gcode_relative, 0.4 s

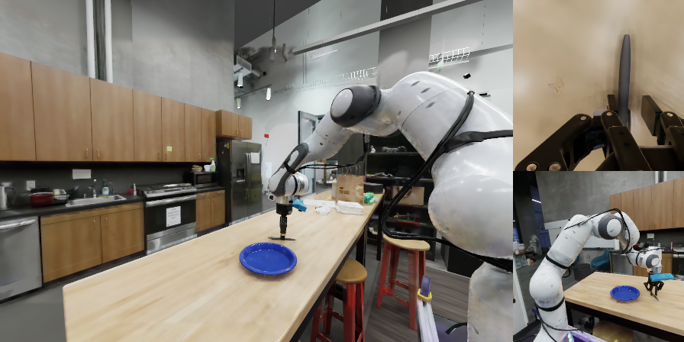R 560 -353 20, 0 2 -100, -50 87 2, 31. Camera 151 391 393, 61 -79 -6, -79 -62 2

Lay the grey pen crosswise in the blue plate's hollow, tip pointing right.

G91 G1 X0.1 Y-0.5 Z-0.4 A-0.1 B-0.2 C0.0 S31.4
